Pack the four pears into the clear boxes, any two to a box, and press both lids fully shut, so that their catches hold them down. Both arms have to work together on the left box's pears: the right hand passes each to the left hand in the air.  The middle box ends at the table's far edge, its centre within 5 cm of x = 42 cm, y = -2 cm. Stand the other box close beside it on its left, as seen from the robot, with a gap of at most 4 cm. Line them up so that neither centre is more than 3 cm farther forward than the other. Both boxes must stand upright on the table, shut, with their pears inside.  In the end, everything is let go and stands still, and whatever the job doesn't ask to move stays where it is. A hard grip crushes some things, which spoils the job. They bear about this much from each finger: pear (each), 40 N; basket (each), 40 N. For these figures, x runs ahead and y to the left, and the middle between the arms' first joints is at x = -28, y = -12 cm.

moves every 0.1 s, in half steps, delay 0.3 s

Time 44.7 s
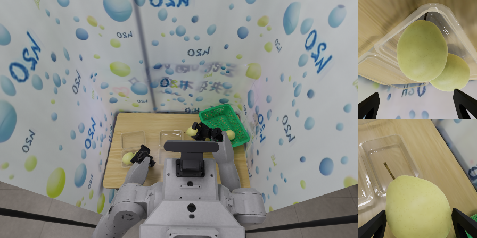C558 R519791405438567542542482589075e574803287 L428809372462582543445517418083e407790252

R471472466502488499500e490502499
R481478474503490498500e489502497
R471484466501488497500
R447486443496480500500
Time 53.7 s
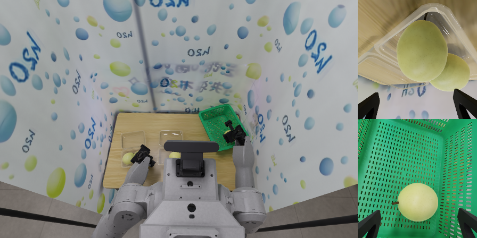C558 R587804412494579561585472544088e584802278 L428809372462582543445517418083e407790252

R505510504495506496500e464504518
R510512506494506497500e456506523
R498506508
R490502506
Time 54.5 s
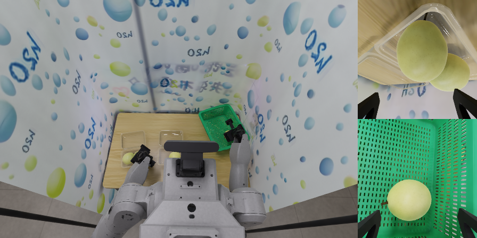C558 R589806414501582558587471540088e572804284 L428809372462582543445517418083e407790252

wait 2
R498500501497498495500
R497502499494494490500
R496512500490486483500e499500510
R506518499488482475500e498500513
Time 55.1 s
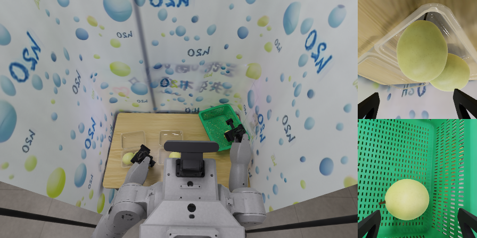C558 R589806414501582558587471539088e571804285 L428809372462582543445517418083e407790252

R501526502487480473500
R487532501483476475500
R506538503485482474500e497500511
R526538509491486475500e475502512
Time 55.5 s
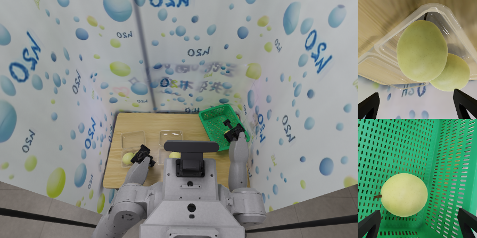C558 R587810414507586551576462553088e573803286 L428809372462582543445517418083e407790252

R499528507495492491500
R481528504496494500500
R502526503e464504502
R507526505e456504504
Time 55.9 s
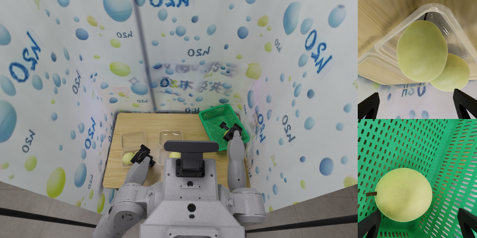C558 R590816415516587546564455563088e573803288 L428809372462582543445517418083e407790252

R498524504
R490518506
R500514504
R502512503e480500505
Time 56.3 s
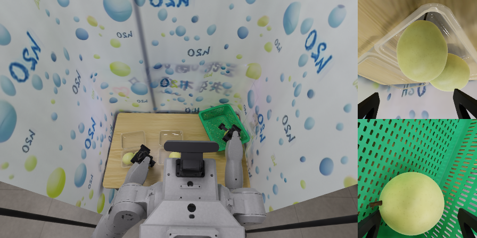C558 R589822416515588545563457565089e568804288 L428809372462582543445517418083e407790252

R502514503e479500503
R500514504
R497508502499500498495
R500502500499500498495
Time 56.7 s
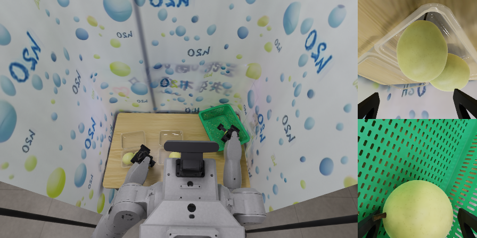C558 R589824417515588545563456565089e566804288 L428809372462582543445517418083e407790252

R501498502500500500491
R503498501500500500491
R502500499500500500491
R501500497500500500491
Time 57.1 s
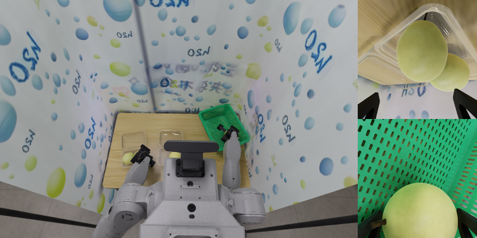C558 R589826417516588545562456565082e564804289 L428809372462582543445517418083e407790252

R501500497500500500495
R500500500500500500495
R500500500500500500495
R500500500500500500505
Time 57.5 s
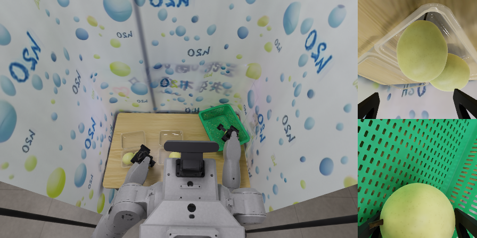C558 R589826417516588545562456565078e564804289 L428809372462582543445517418083e407790252

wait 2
R497484499502496503500 L500496500501498497500
R495470498505490509500 L498490501502496495500
R491444500511484515500 L497490502503494494500
R497424502516482516500 L498488504503494494500
R504436502513486511500 L501492502502496495500e527510494
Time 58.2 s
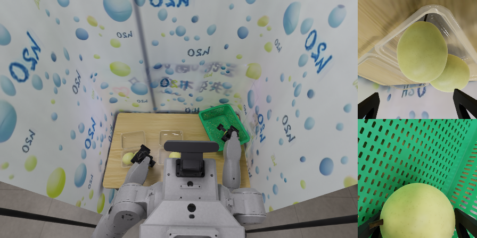C558 R588825417512589545562458566078e564804289 L428809372462582543445517418083e407790252

R497434502511486512500 L500488504505494493500e532514496
R483430498511482519500 L499486507506490490500
R480430502513484515500e530498504 L499486507506492490500
R483430503514486513500e533496502 L496486509505492488500
